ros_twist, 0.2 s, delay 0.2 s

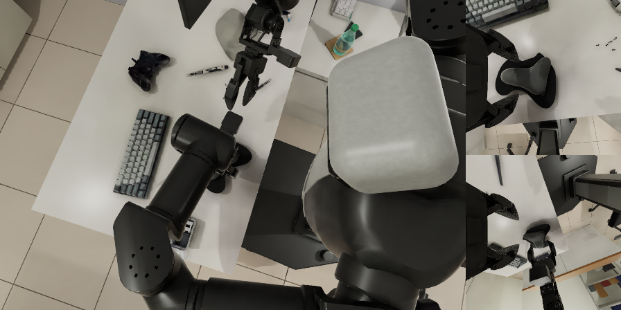R 330 -150 132, 0 71 -71, 39 65 65, 68. L 323 35 41, 0 -2 -100, -100 10 0, 85. Camera 222 149 940, 8 -19 -98, -93 -38 0

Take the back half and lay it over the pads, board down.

right_twist: {linear: {x: 0.000, y: 0.000, z: 0.000}, angular: {x: 0.00, y: 0.00, z: 0.00}}
right_gripper: {position: 0.069}
left_twist: {linear: {x: 0.004, y: 0.098, z: 0.130}, angular: {x: 0.00, y: 0.00, z: 0.00}}
left_gripper: {position: 0.085}
